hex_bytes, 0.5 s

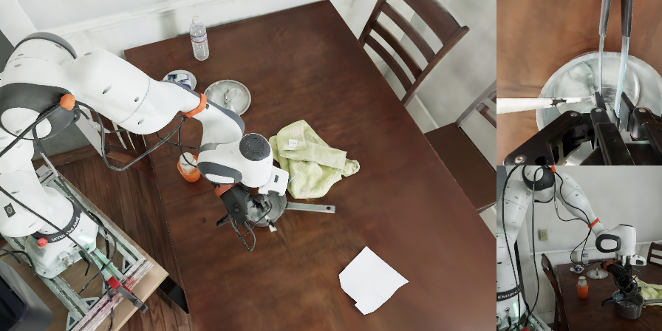R 12 1012 390, 0 100 1, -54 -1 84, 20. Camera 1123, 0 89 45, 100 0 0

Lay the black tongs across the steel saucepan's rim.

7FE7FF811800800800FFF
